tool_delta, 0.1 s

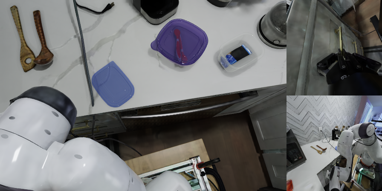R -336 912 108, 45 60 66, 12 70 -71, 13. Camera 763, 0 96 27, 100 0 0

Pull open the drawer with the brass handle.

R525548462500500500487
